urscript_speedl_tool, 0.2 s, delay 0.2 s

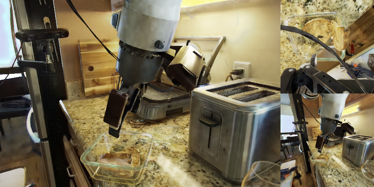R -37 173 359, -25 94 23, -35 14 -93, 88. Camera 345, -1 30 96, 100 2 0

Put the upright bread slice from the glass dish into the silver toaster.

speedl(in_tool([0.001, 0.002, -0.001, 0.00, 0.00, 0.00]), a=5)
rq_move(0)
